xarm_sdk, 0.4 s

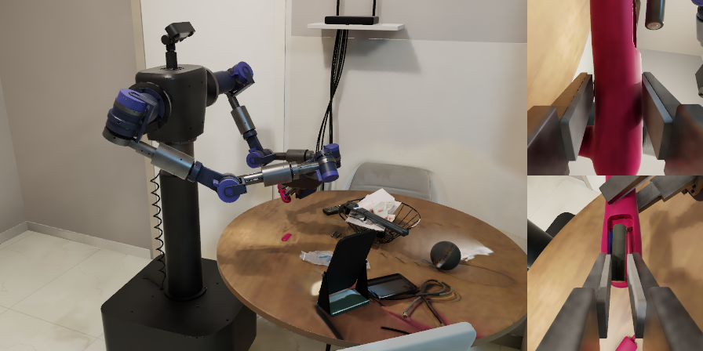R 419 53 159, -53 47 -70, 80 55 -24, 11. L 369 121 131, -51 -84 -16, 1 -19 98, 29. Camera 937 -1678 887, -32 88 -34, 94 34 0
right.set_servo_cartesian([418.5, 52.7, 158.6, -161.2, -42.2, 111.5])
right.set_gripper_position(100)
left.set_servo_cartesian([369.5, 120.8, 130.7, 99.3, 6.2, -30.4])
left.set_gripper_position(273)

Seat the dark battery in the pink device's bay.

right.set_servo_cartesian([418.7, 57.2, 153.8, -162.6, -42.7, 112.4])
right.set_gripper_position(0)
left.set_servo_cartesian([369.5, 120.9, 130.5, 99.2, 6.2, -30.4])
left.set_gripper_position(0)
